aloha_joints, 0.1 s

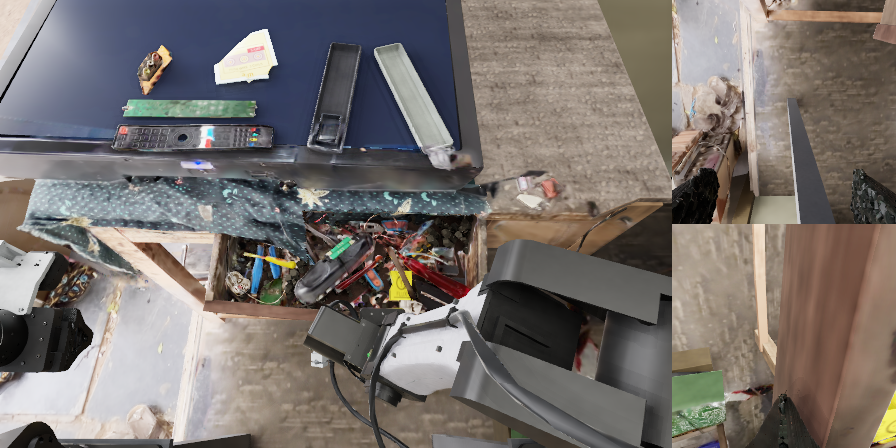R joints 64 123 45 -6 22 -26, 190 -69 -118, 39 -8 -92, 92 -1 39, 0. L joints 19 54 29 -54 4 20, 154 349 42, 20 -1 -98, -3 -100 0, 65. Camera 59 -2 550, 44 1 -90, 0 -100 -1
[0.336, 0.950, 0.515, -0.948, 0.073, 0.346, 0.69, 1.119, 2.143, 0.792, -0.103, 0.380, -0.453, 0.00]

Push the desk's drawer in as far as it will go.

[0.336, 0.950, 0.515, -0.948, 0.073, 0.346, 0.70, 0.972, 2.140, 0.866, -0.019, 0.461, -0.611, 0.00]
